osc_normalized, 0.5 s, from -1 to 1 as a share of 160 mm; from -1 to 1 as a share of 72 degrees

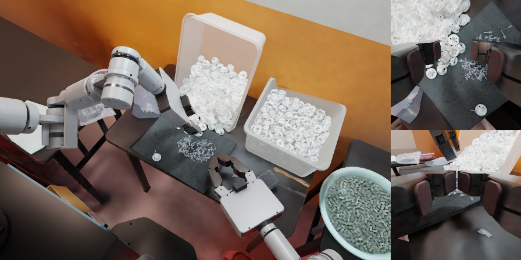R 479 -112 74, 54 81 -23, 83 -56 -3, 12. L 562 27 98, 36 -19 -91, -71 -69 -13, 69. Camera 75 -252 932, 47 26 -85, 49 -87 0

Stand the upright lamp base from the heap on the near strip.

[0.016, -0.017, -0.057, 0.000, 0.000, 0.000, 0.77, 0.156, -0.143, -0.101, -0.077, -0.049, 0.323, -0.35]
